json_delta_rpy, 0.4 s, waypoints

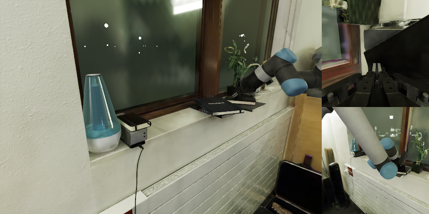R 725 -161 48, 72 0 -70, -70 -1 -72, 1. Camera 239 743 288, 74 -60 -30, -64 -77 -2

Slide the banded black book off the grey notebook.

{"arm": {"position": {"x": 3.3, "y": 1.6, "z": -6.1}, "rotation": {"roll": 0.0, "pitch": 0.1, "yaw": 0.0}}}
